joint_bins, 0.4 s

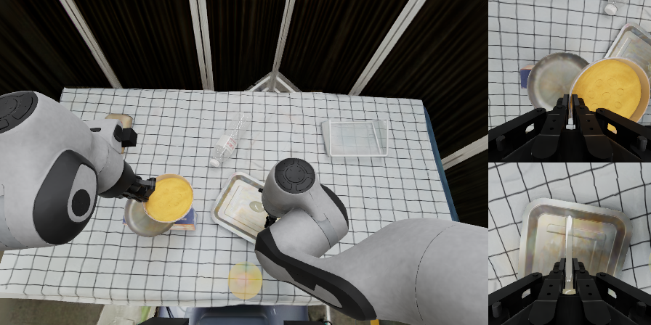R joints -40 7 60 -151 -19 155 99, 396 -84 87, 3 -2 -100, -96 28 -4, 8. L joints -1 -27 2 -151 -8 123 -43, 380 232 261, -1 -14 -99, 6 -99 14, 5. Camera 226 23 843, 39 -3 -92, 3 -100 4

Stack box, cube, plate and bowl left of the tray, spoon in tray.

155 142 104 137 109 130 156 0 135 129 136 127 134 128 139 0
